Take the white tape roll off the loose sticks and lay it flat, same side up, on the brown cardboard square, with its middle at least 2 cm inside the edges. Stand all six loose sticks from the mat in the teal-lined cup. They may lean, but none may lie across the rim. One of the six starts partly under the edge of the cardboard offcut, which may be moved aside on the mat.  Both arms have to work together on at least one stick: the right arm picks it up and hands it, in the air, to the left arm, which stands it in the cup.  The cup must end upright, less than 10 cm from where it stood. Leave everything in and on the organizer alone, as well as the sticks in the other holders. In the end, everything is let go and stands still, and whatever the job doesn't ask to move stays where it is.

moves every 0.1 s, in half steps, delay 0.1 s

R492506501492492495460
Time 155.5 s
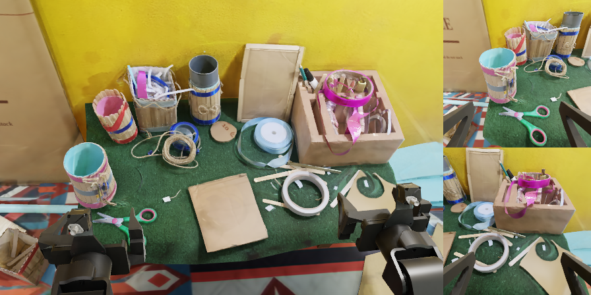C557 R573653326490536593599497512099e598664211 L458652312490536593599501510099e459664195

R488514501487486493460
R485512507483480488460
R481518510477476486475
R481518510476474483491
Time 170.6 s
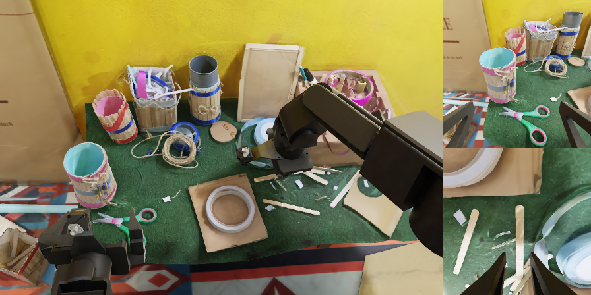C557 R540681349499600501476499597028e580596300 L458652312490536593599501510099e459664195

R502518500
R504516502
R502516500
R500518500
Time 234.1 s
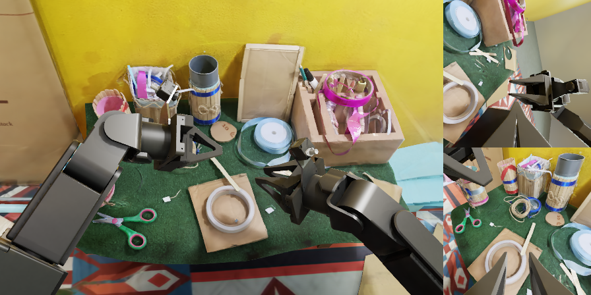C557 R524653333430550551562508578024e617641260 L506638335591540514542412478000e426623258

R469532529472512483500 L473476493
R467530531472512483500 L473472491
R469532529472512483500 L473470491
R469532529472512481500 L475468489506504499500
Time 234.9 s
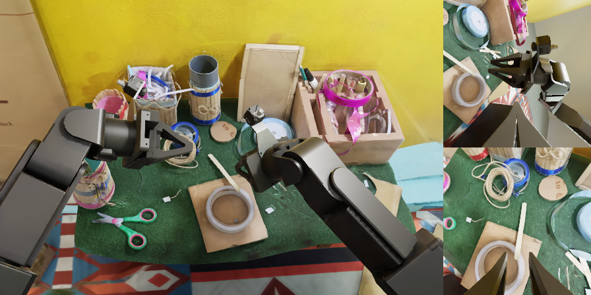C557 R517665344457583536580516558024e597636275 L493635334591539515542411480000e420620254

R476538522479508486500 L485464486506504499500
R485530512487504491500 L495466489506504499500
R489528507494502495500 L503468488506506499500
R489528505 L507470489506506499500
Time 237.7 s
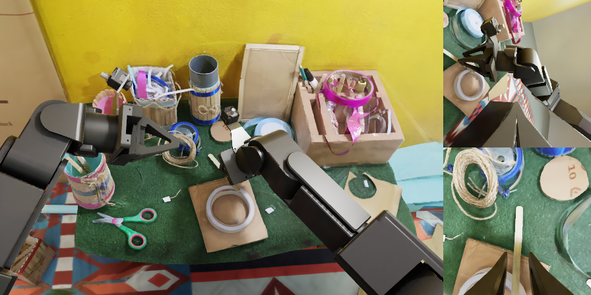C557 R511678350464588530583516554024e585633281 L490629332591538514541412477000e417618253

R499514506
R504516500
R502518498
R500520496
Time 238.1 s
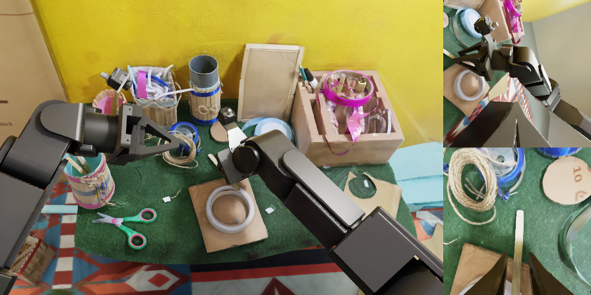C557 R510680351464588530583515554024e583633281 L490629332591538514541412477000e417618253

R501518494
R501512494
R501508494
R501508494
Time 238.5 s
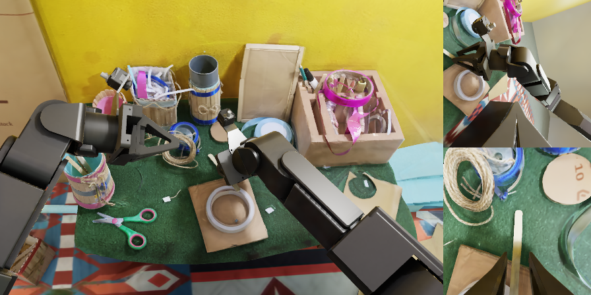C557 R510682351464589530583515554024e582633281 L490629332591538514541412477000e417618253

R499506494
R499506494
R501506494
R500506496
R500506496
R500506496
R500504498
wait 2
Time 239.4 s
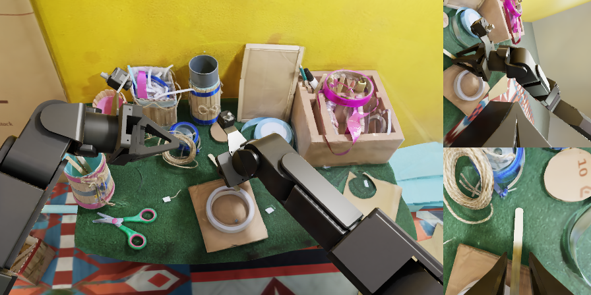C557 R510683351464589529583516554024e582633281 L490629332591538514541412477000e417618253

hold
R500498500500500500476
R500498500502500500476
R500498500502500500489
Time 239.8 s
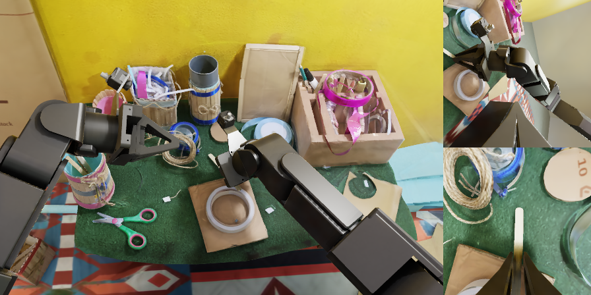C557 R510683351464589529583516554009e582633281 L490629332591538514541412477000e417618253

R498498500500500500494
R500502500500500500494
R500500500500500500494
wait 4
R500482498 L500500500500500500540
R502466496 L500500500500500500540
R505442492 L500500500500500500533
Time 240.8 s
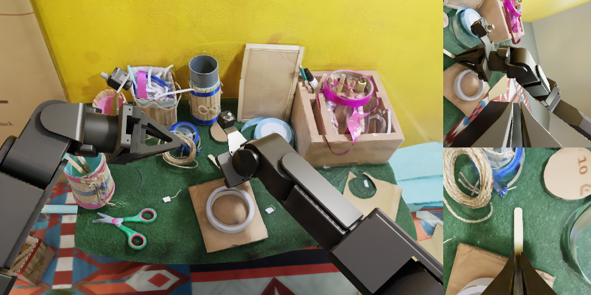C557 R510682350465589528583516554007e583633281 L490629332591538514541412477019e417618253

R507428489 L500500500500500500513
R515428488511494507494
R520438486519490512494
R522448482523488514494
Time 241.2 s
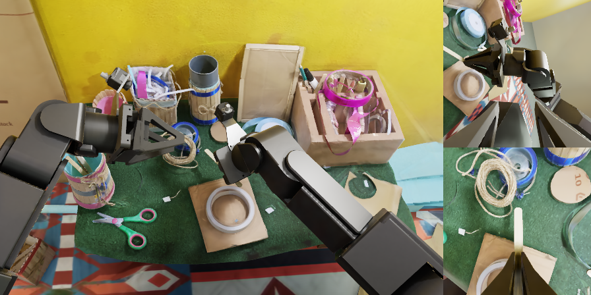C557 R509670346462587530580516557007e586634280 L490629332591538514541412477042e417618253

R520452480526486519494
R516450478528484521494
R521450476526486519494
R522450478526486519494 L508504501
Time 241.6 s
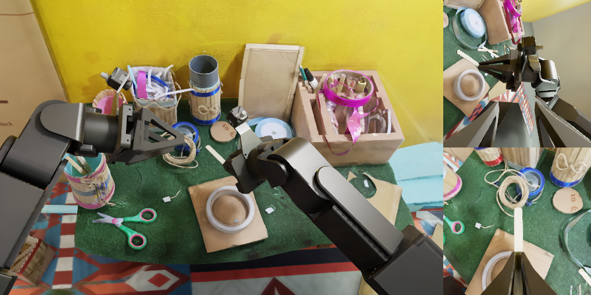C557 R511662342448576539572514568007e597637275 L490629332591538514541412477042e417618253

R520448478528484519494 L514508501
R522450478528486519494 L524514502
R523452476526486519494 L536516504
R521452476526486519494 L546522505
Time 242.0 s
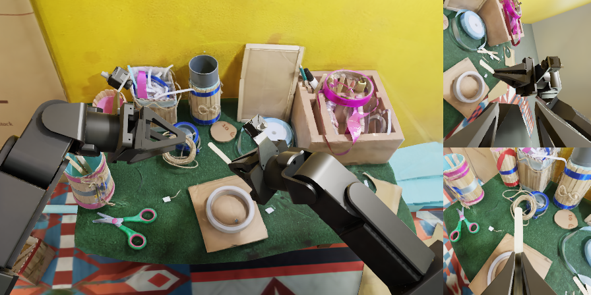C557 R513652336431557545560508580007e607639269 L492629333591537516540411477042e418619254

R522450478526486519494 L550528503
R522456478525488515494 L548532503
R524462482521490512494e533502477 L544534505
R517476490513494507494 L528532503
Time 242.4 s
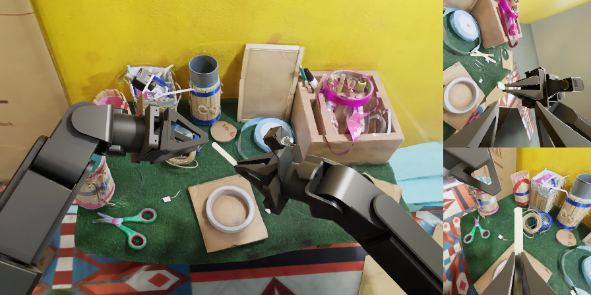C557 R514644331420540545550502587007e613639265 L501631334592537515539412475042e422621256

R514488501506500503494 L522532504
R514494505 L516536506496498504500
R513494507 L517536506494498503500
R513494507 L516534506494498503500
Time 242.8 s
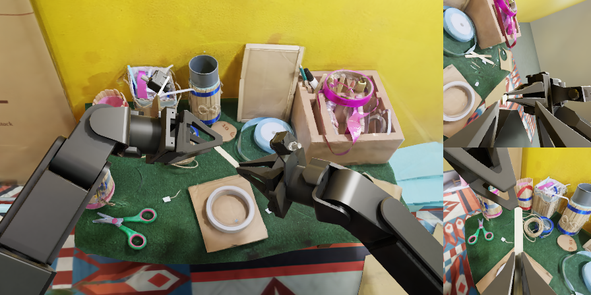C557 R514643330419538545549501587007e615640263 L506632334592537514539412474042e425622258

R513494507 L511534507494498503500
R510494505 L507534507494496503500
R504496502 L507536511494496503500
L507536509494496503500
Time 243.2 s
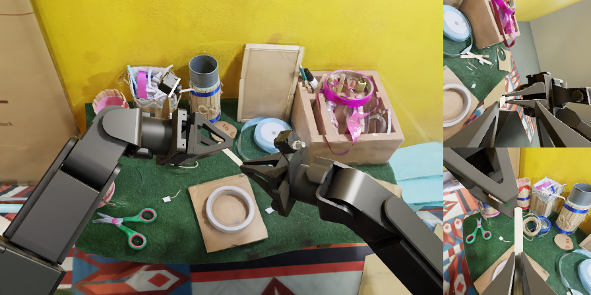C557 R516643331420538546550501587007e615639263 L509632334592537514539412474042e427622259

L503536510494496503500
L497534510494496503500
L493536509492496503500
L491536509492496503500
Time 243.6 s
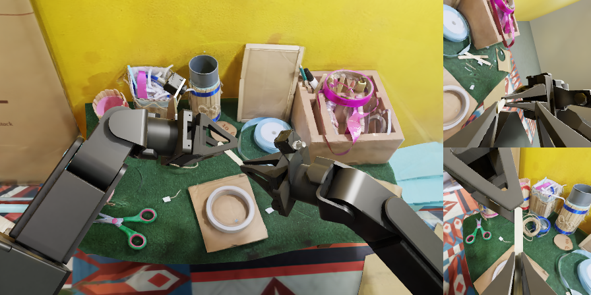C557 R516642331420538546550500587007e616639263 L511633334592537514539412473042e428623260

L491534511492494503500
L491534511492494503500
L491528509494496503500
L491520505
L496514502
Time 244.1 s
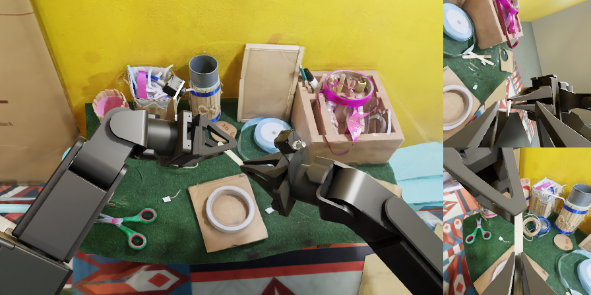C557 R516642331420538546550500587007e616639263 L510636336591538514541412476042e428623260

L498508500
L500506498
L500506498
L500504498
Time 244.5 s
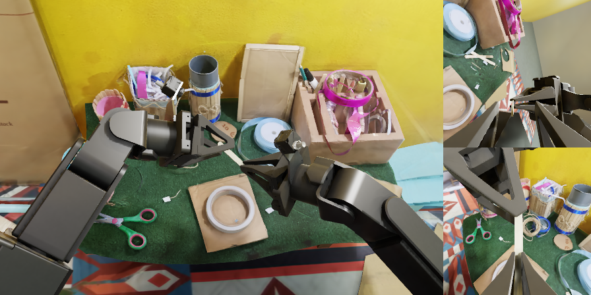C557 R516642331420538546550500587007e616639263 L510636336591538514541412476042e428623260

hold
hold
hold
L500500500500500500460
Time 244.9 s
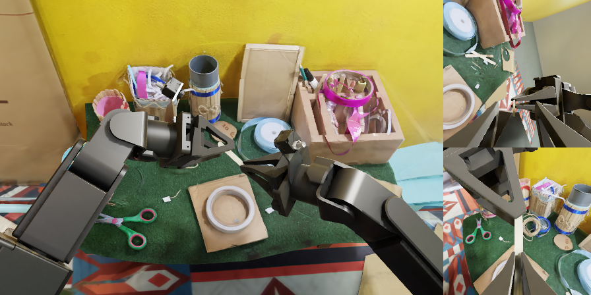C557 R516642331420538546550500587007e616639263 L510636335591538514541412477042e428623260

L500500500502500500460
L500500500502500500473
L500500500500500500494
L502496498
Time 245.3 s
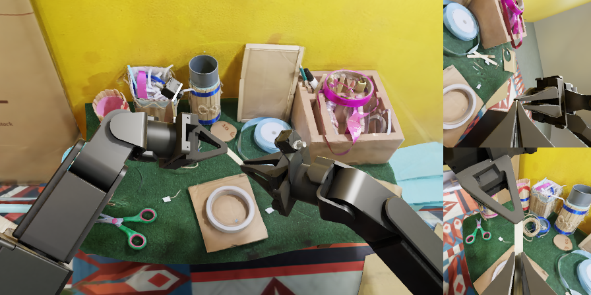C557 R516642331420538546550500587007e616639263 L509637336591539515542412477001e428623260

hold
hold
L502496498
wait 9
R500500500500500500519
R500500500500500500519
R500500500500500500516
hold
